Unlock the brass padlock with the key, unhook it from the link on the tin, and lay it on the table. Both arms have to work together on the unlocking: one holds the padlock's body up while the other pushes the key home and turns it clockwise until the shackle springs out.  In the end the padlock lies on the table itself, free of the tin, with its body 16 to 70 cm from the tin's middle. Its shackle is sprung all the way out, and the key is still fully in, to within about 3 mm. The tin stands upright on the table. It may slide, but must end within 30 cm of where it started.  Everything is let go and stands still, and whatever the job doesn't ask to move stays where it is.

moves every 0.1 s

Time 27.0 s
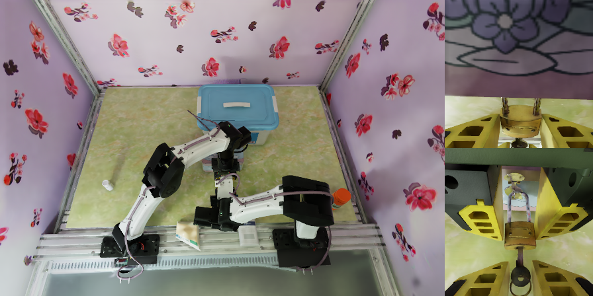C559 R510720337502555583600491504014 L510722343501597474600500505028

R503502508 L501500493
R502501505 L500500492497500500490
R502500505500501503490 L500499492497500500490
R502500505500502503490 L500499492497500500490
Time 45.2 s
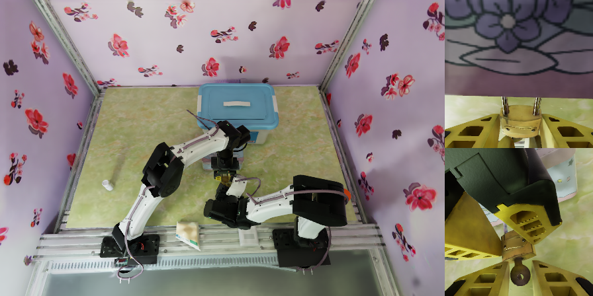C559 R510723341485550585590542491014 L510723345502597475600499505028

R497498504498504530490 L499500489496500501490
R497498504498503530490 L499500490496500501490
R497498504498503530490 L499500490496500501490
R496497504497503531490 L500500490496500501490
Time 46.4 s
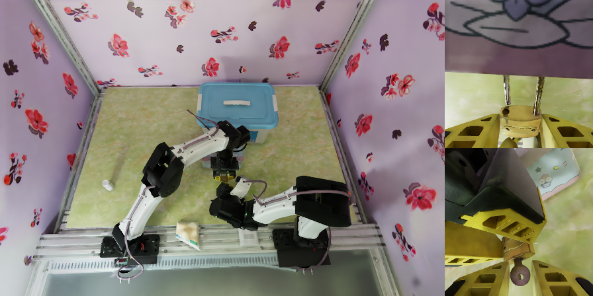C559 R509723341477548585580559488014 L509723345501597476600500504028

R501498503500498474490 L502499489495499499490
R501498503501498473490 L502500489495499499490
R502498503501498473490 L502500489495500499490
R502498503502498473490 L502500489495500499490
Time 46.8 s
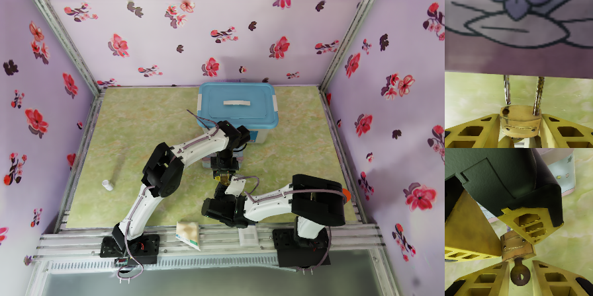C559 R509723341488553584592538489014 L509723345501597476600500504028

R502498503502498473490 L503499489495500499490
R502498503502497473490 L502500489495499499490
R503498503501497473490 L502500489495499499490
R503498503501497473490 L502500489495500499490
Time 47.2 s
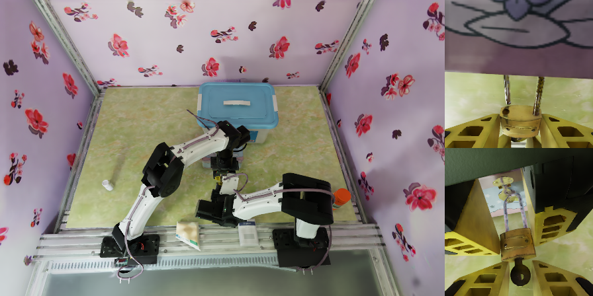C559 R509722341500554584599512492014 L509723345501597476600500504028

R503498503501498479490 L503499489495500499490
R503498504501499486490 L502499489495499499490
R503498504501500492490 L502499489495499499490
R502498504502500494490 L503499489495499499490
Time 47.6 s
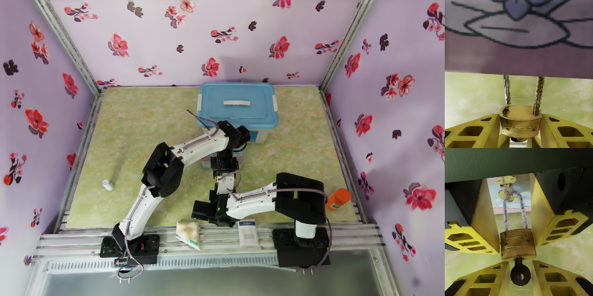C559 R509722341505554584600501493014 L509723345501597476600500504028

R502498504502500495490 L503499489495500499490
R502498504502500496490 L502499489495500499490
R502498504502500496490 L502499489495499499490
R502498504502500496490 L502500489495499499490
R502498504502500496490 L502499489495499499490
R502498504502500496490 L502500489495500499490
R502498504502500496490 L502500489495500499490
R502498504502500496517 L502499489495499499490
R502498504502500496517 L502499489495499499490
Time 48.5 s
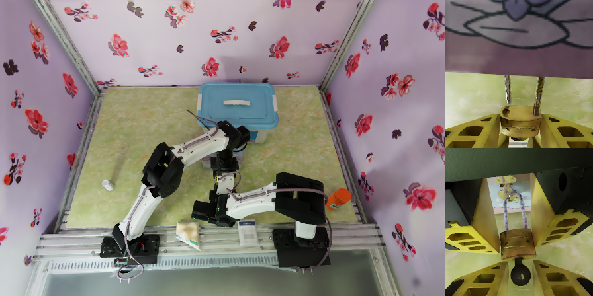C559 R509722341505554584600501493023 L509723345501597475600500504028

R502498504502500496515 L502500489495500499490
R502499503501500496500 L500500492497500501490
R502499504502500496500 L500500492497500501490
R502499504502500496500 L500500492497500501490
R502499504502500496500 L499500492497500501490
R502495493501500496500 L499500492497500501490
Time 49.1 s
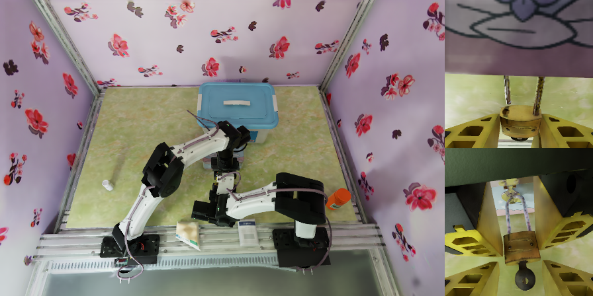C559 R509722341505554584600501493031 L510723344502597474600499505028

R502491481501500496500 L499500492497500501490
R511487475501500496500 L499500493497500501490
R522486473502500497500 L498501497
R539487484501501497500 L497503507
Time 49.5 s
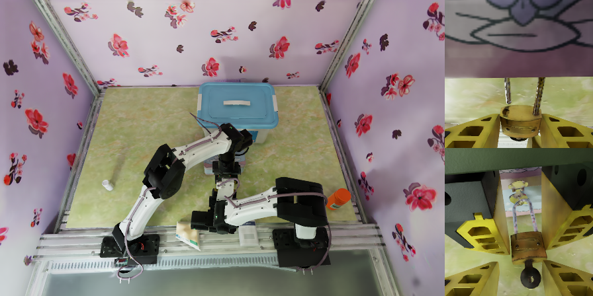C559 R510720335504554584600501495031 L511722338502595467600499503028

R552486493501502497500 L496504514504498501490
R560487500500502495500 L494505517505499501490
R559489501500501495500 L494505513507504502490
R558491502500500494500 L492505510508509504490
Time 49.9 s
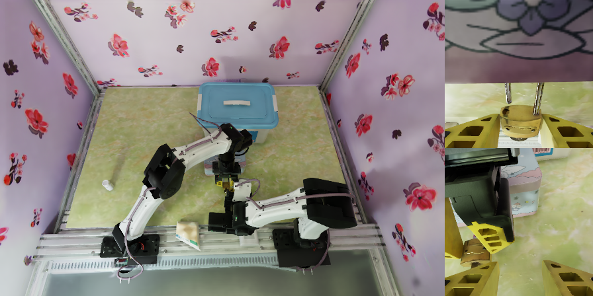C559 R524716334503554584600505494031 L511722338501595468600500503028

R558493502500499493500 L492505507509514504490
R557493504499499491500 L492504505510517505490
R557494506499498490500 L491504502510519507490
R556494507499498490500 L492502500511520507490
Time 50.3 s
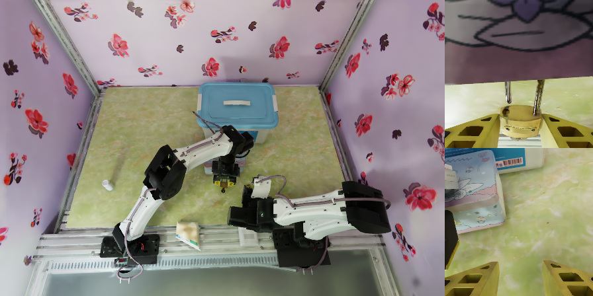C559 R538712336502553585599509492031 L509723339494596474600504491028

R552495512498496489500 L491501500511519508490
R548495517497495488500 L489501500511518509490
R542496520496494488500 L489500502511518510490
R531498522494491490500 L489500503512517511490
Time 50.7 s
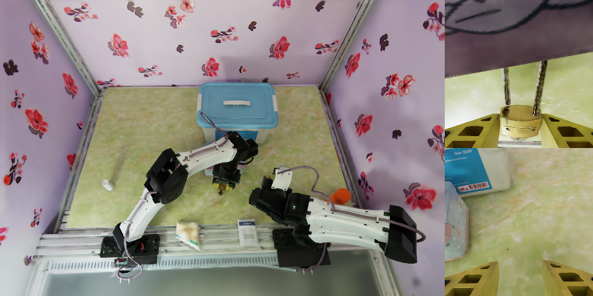C559 R556707343509551585599506486031 L507724337484597483597512477028

R521498525494488491500 L488499504513516511490
R513498527493486492500 L487499503513516512490
R507496529494483495500 L487498505513516512490
R502494531495482497500 L489497508514516511490
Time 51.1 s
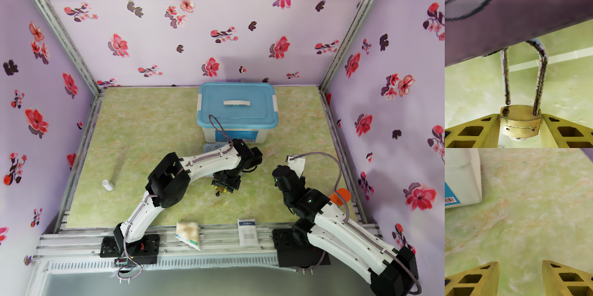C559 R569706352516555582598499481031 L505725336473596494591523467028

R500489534498481500500 L488497509514516511490
R488489525500481502500 L488496511514520511490
R479486518503482504500 L490495514515523510490
R473483512505483505500 L492495517516525511490
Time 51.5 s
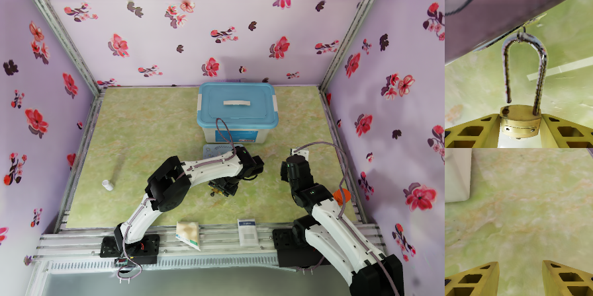C559 R573708357513560579599494488031 L500725335463593507582536455028

R478482510506488505500 L495495519517525512490
R482483508506491504500 L498494521518525513490
R483483508505492504500 L499493521519525513490
R486486506505494504500 L499493522520525512490
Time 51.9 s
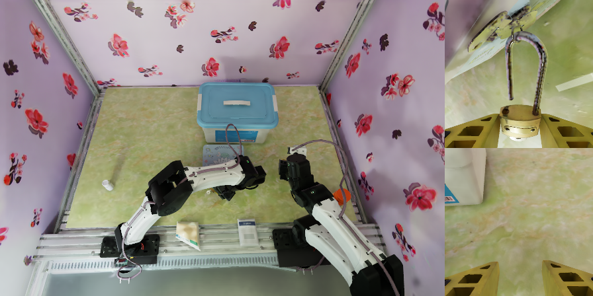C559 R570705359507558581600496494031 L497725337455586525565551443028

R490490504503495503500 L499492523521525512490
R494497501501497502500 L501490524522525510490
R498499500 L504489524523525509490
L506489525524525508490
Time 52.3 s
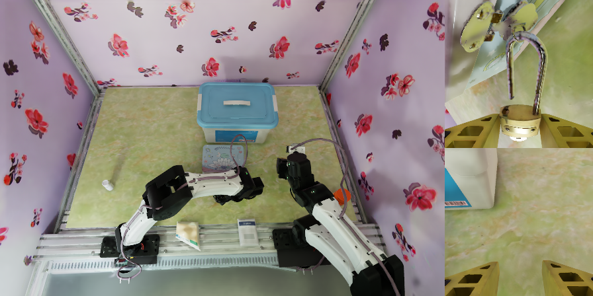C559 R568704360502557582600499498031 L494725339453576546545565439028

L508489525525525507490
R502499500 L509488525525525505490
L510487525526525504490
L512486525526525502490
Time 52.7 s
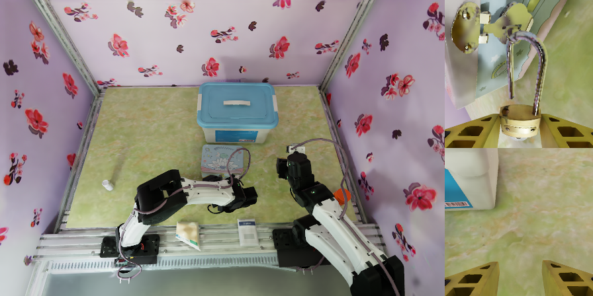C559 R568704360502557582600499498031 L491725342461564566526576441028

L514485524527525501490
L526485521523518499490
L538484518518511498490
L547484516515506496490
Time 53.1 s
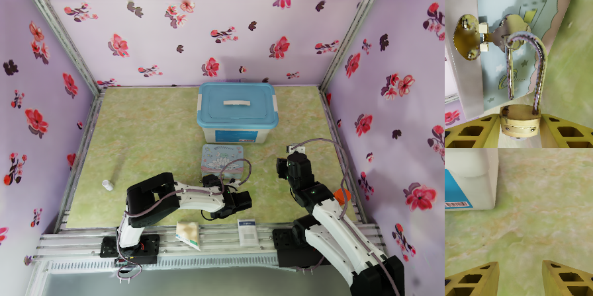C559 R568704360502557582600499498031 L494724345472556578516583446028

L548487514513504497490
L540491512512503499490
L532493509511502501490
L524493508510501503490
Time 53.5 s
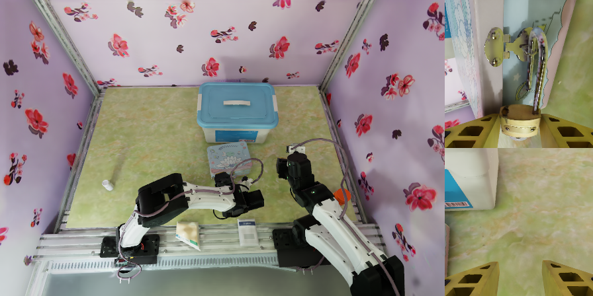C559 R568704360502557582600499498031 L505722347477555580519584448028

L517495507509500503490
L514498506508500504490
L512499505508500504490
L514499505508501503490
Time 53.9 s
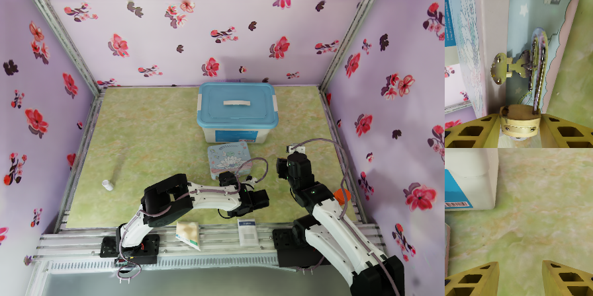C559 R568704360502557582600499498031 L508721347476554580518584449028

L515499505508501503490
L515498506508501503490
L516498506508500502490
L512499505508500502490
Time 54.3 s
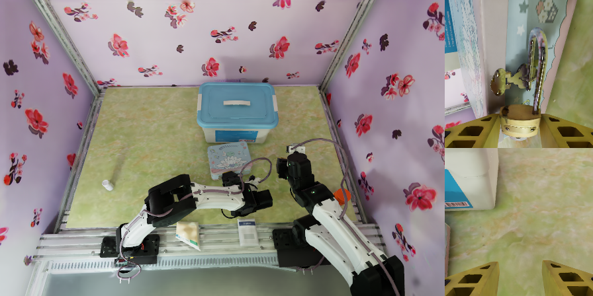C559 R568704360502557582600499498031 L511721347476554581518584449028

L509499505508501503490
L506500505508501503490
L506500505508501503490
L506500505508501503490
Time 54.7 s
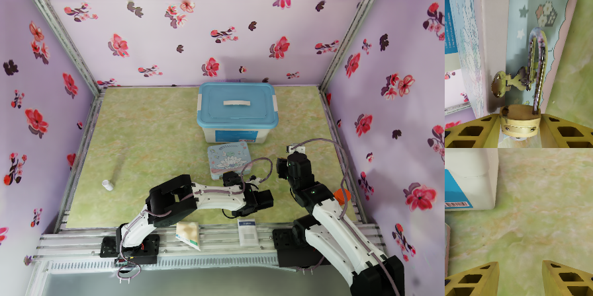C559 R568704360502557582600499498031 L512721347476554581518584449028

L506500505508501503490
L506499504507501502490
L504498504505500501490
L503496504504500499490
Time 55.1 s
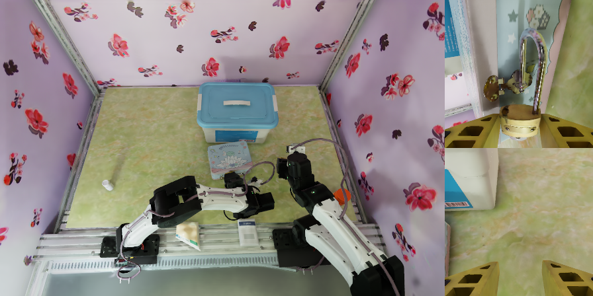C559 R568704360502557582600499498031 L513722348475549583515587453028

L503495503503500499490
L501497502
L501497502
L501499501
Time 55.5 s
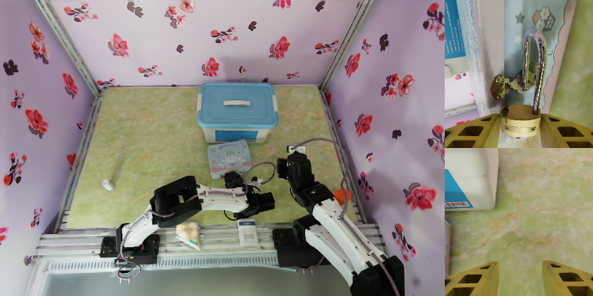C559 R568704360502557582600499498031 L513721348475548584514588455028

hold
hold
hold
hold
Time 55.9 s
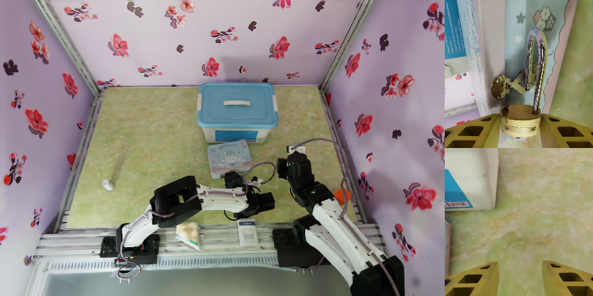C559 R568704360502557582600499498031 L513721348475547584514588455028

hold
hold
hold
hold
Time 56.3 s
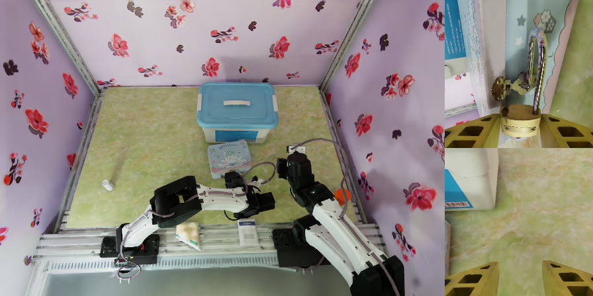C559 R568704360502557582600499498031 L513721349475547585515588455028

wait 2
L503500500
L506500500
L508500501
L507502500
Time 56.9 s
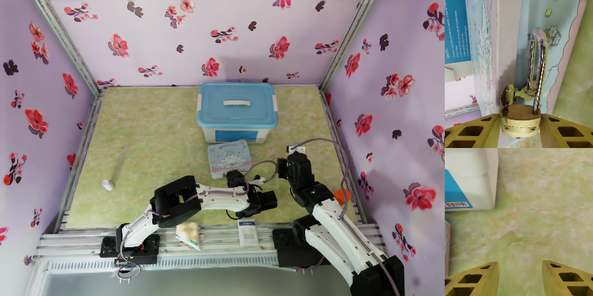C559 R568704360502557582600499498031 L516719349477547585518588456028

L502506499498500503490
L498508498498500504490
L496508497498500505490
L496507497498500505490
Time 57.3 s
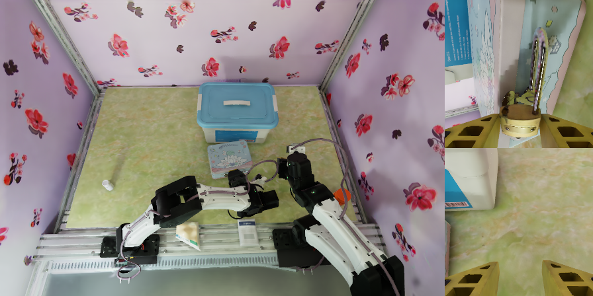C559 R568704360502557582600499498031 L517719350477547585519588456028

L496507497498500505490
L496507497498500504490
L496506497498500504490
L497504497499500503490
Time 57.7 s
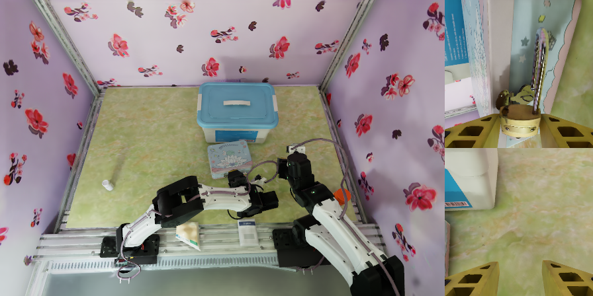C559 R568704360502557582600499498031 L516721349476547585516588455028

L498502498
hold
hold
L502500499
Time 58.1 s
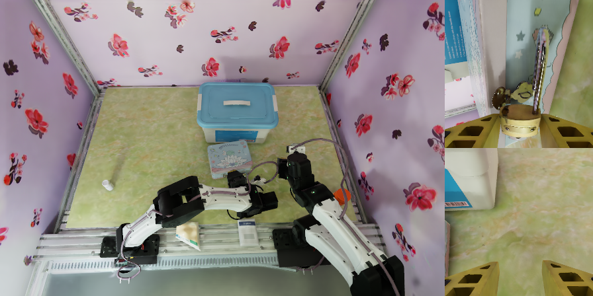C559 R568704360502557582600499498031 L516721349475547584515588455028

hold
hold
hold
hold
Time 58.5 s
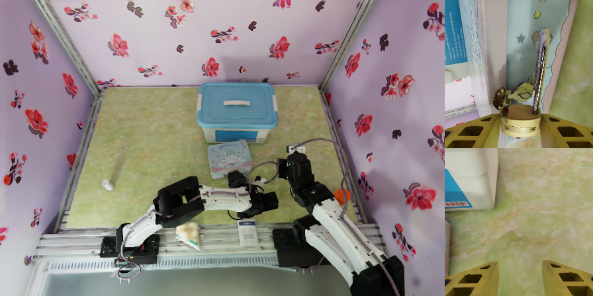C559 R568704360502557582600499498031 L516721349475547585515588455028

hold
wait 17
L499495489499500500490
L498491477498500500490
L484490475490499499490
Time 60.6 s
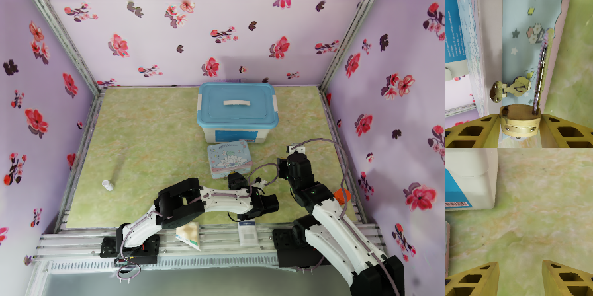C559 R568704360502557582600499498031 L516721346476549584515587454028

L469490478483499498490
L468490488485498498490
L463485493482498497490
L461488496479498496490
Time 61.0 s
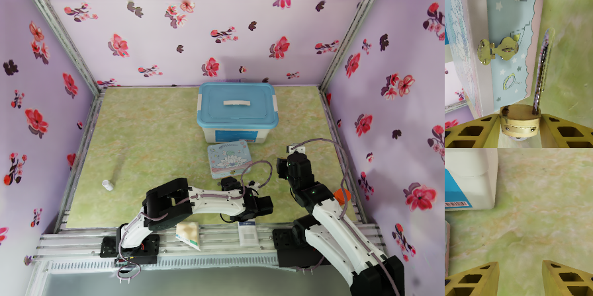C559 R568704360502557582600499498031 L508720340475561575517579441028

L454495494475499498490
L456497493473499496490
L463501490472501495490
L466505487471501494490
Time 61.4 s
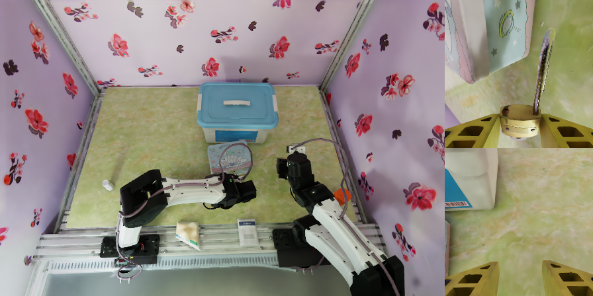C559 R568704360502557582600499498031 L494720339473578556520561424028

L470508485470502494490
L472509484470502494490
L473510482470503494490
L472511479470503494490
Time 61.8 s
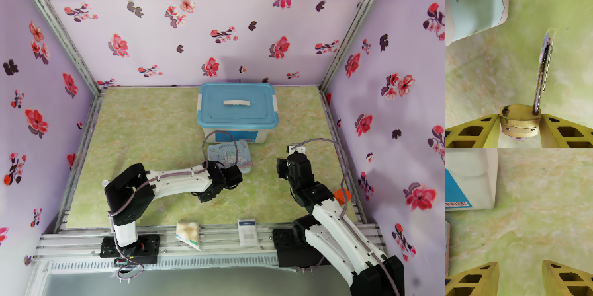C559 R568704360502557582600499498031 L485723337475591532525538411028

L473511478470503494490
L475510477472503495490
L480506479477503495490
L484506480482504496490
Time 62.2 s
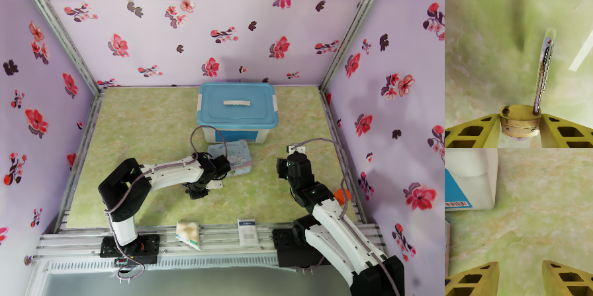C559 R568704360502557582600499498031 L478727335478597511527517405028

L488507482486504496490
L490507484489503497490
L491506487491502497490
L494507490493501497490
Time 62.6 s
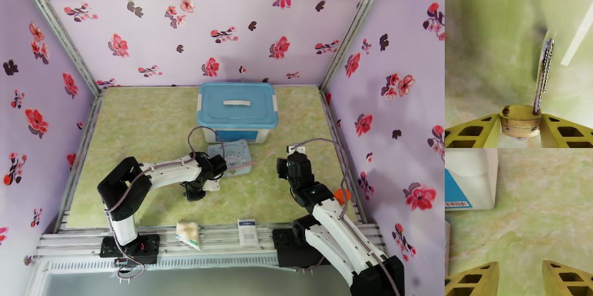C559 R568704360502557582600499498031 L476729333479598504525510404028

L495509491494501497490
L496511491495501497490
L497512492495501497490
L498510493496501497490
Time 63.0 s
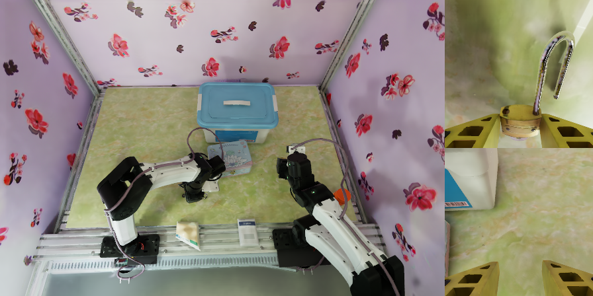C559 R568704360502557582600499498031 L475731332478598503525508404028

L499508495496501497490
L499507495496501497490
L499507495496501497490
L499507495496501497490
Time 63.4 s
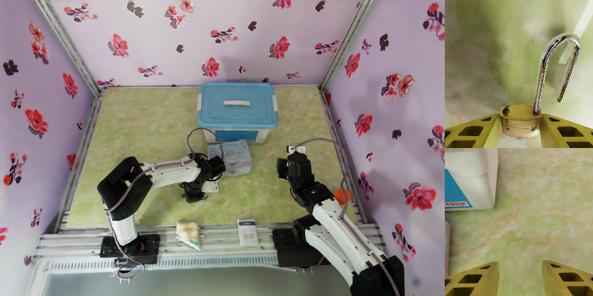C559 R568704360502557582600499498031 L475731331478598502525508403028

L499507495496501497490
L500505496497501497490
L502504498499500497490
L503501500
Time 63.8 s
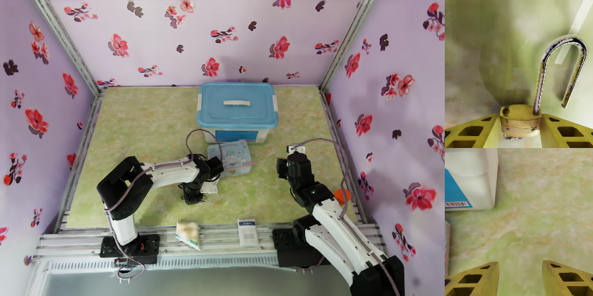C559 R568704360502557582600499498031 L475733330481598500525504403028

hold
L500498500
L500498500
L500498500
L500498500
L500498500
L500498500
L500498500
L500498500
L500498500
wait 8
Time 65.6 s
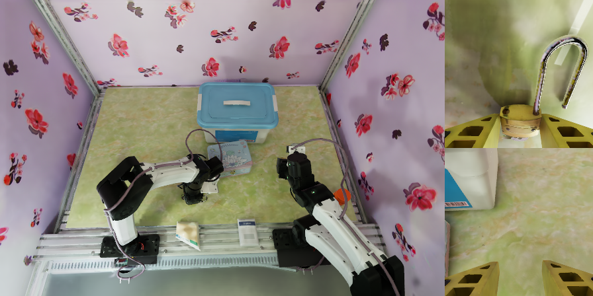C559 R568704360502557582600499498031 L475733330481598500525505403028

hold
hold
hold
L499500500500500500518
L500500500500500500518
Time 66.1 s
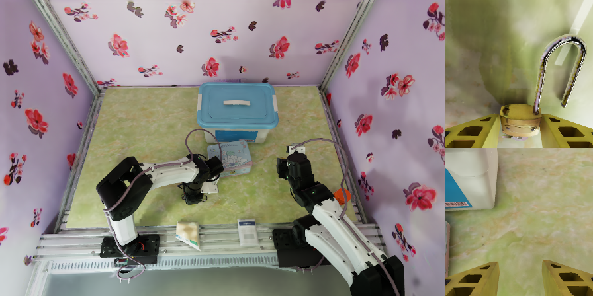C559 R568704360502557582600499498031 L475733330481598500525505403037

L500500500500500500517
hold
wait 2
L499487500
L499473500
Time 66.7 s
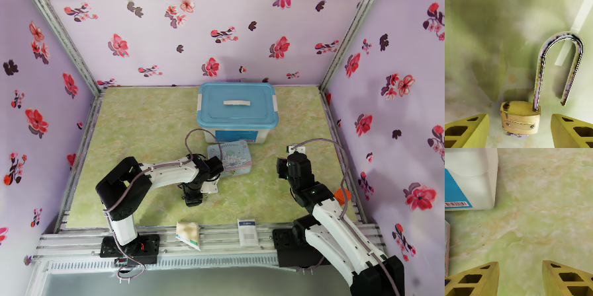C559 R568704360502557582600499498031 L475731330481598500525505403046

L490458501
L480449503
L463448503
L452449503497501504500
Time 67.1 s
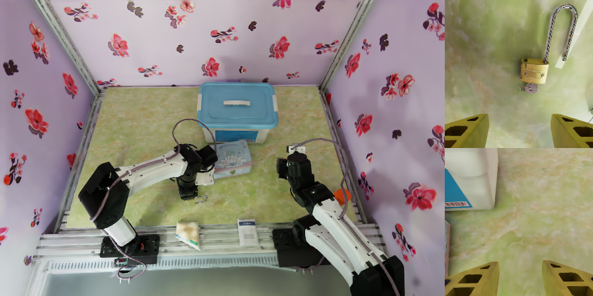C559 R568704360502557582600499498031 L470717333485599503528507404046

L462467499496503505500
L477482496496504505500
L489495495496505505500
L494498498497504504500
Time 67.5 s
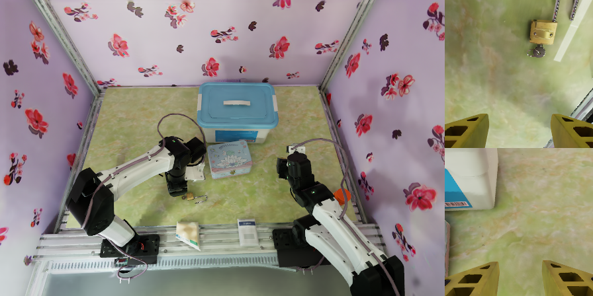C559 R568704360502557582600499498031 L463710332484599500528505404046

L496499500498504503500
L498499501499503502500
L499499501499502502500
hold
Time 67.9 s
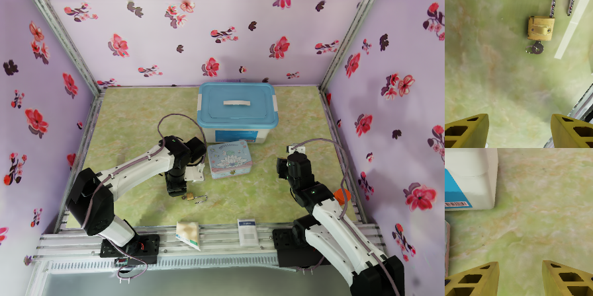C559 R568704360502557582600499498031 L463709332483599500525504403046

hold
L498503500
L499503500
hold
